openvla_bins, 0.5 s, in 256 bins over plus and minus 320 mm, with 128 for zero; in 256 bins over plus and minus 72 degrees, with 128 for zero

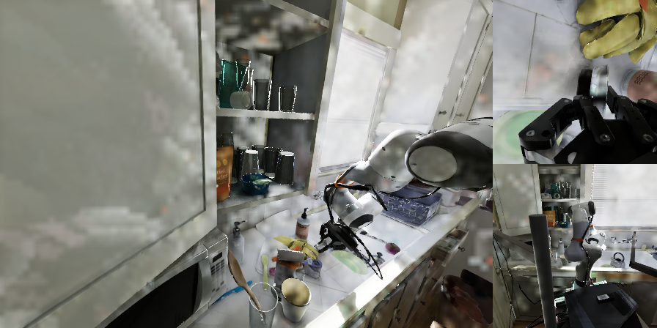R 384 400 855, -38 77 51, -57 -63 52, 28. Camera 827, 4 -96 -27

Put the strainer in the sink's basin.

175 119 120 125 101 106 0
